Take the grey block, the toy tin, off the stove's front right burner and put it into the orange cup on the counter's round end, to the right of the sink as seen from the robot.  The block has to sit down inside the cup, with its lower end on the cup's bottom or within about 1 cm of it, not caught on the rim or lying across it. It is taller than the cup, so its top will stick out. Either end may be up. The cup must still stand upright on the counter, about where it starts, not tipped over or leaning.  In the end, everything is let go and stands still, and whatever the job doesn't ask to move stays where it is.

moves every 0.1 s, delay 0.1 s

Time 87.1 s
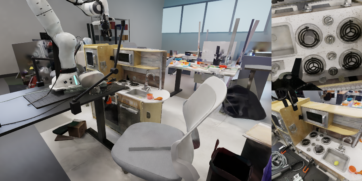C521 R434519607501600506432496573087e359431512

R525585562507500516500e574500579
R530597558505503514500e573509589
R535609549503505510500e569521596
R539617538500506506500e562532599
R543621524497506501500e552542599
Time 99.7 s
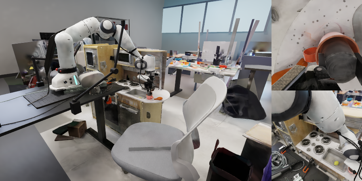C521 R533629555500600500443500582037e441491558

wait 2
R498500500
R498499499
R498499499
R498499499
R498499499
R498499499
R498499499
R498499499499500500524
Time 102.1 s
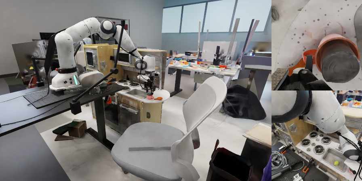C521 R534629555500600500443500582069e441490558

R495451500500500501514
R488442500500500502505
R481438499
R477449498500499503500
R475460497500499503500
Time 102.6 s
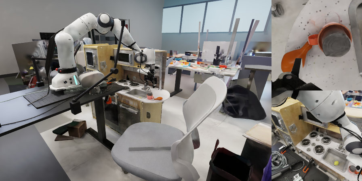C521 R534612555503600500443502582088e436480559

R479477497499499504500
R484489497499499504500
R489497498499499503500
R494500498499499503500
R496500499
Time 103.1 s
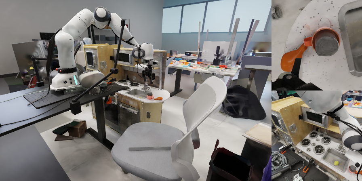C521 R529604555502600501444500583088e432471558

R498498500
R499498500
R500498500
R502498500
R502499501
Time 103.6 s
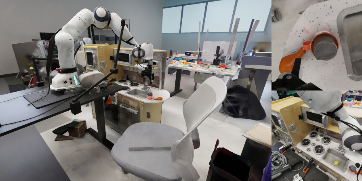C521 R528604554500600500442500582088e432471558

R503499501
R502500501
R502501501
R501501500
R501502500
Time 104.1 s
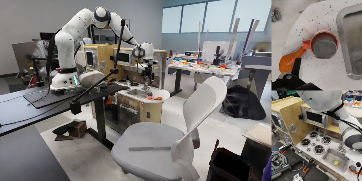C521 R528604555500600500442500582088e432470558

R501502500
R501502500
R501502500
R501502500
R501502500
R501502500
R501502500
R501502500
hold
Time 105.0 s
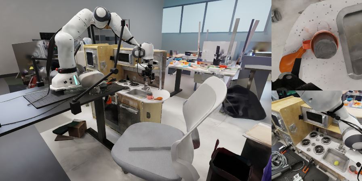C521 R528604555500600500443500582088e432471558

hold
hold
hold
hold
hold
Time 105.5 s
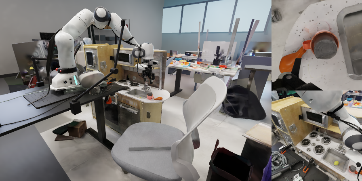C521 R529604555500600500443500582088e432471558

done
